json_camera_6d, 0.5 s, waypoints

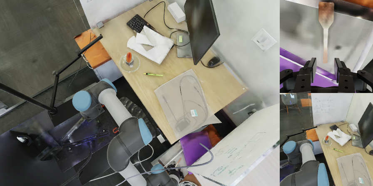R 267 540 1284, 34 -12 93, -80 -56 21, 28. Camera 1309, 0 -31 -95
{"arm": {"position": [0.267, 0.540, 1.284], "rotation": [-0.500, 0.817, 0.287, -0.798, -0.563, 0.214], "gripper": 0.028}}

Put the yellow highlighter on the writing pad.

{"arm": {"position": [0.215, 0.341, 1.190], "rotation": [-0.254, 0.967, 0.031, -0.936, -0.254, 0.246], "gripper": 0.028}}
